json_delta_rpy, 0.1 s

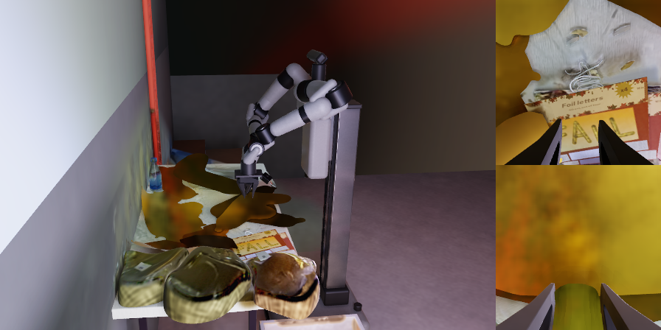R 313 103 68, 7 -6 -100, 48 88 -2, 34. L 327 362 170, -1 0 -100, -100 6 1, 27. Camera 480 1865 840, -9 -93 -34, -100 10 0

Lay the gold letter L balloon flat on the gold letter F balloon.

{"right": {"position": {"x": -48.6, "y": 14.7, "z": -4.7}, "rotation": {"roll": 0.4, "pitch": 0.9, "yaw": 8.3}, "grip": 0.22}, "left": {"grip": 0.29}}
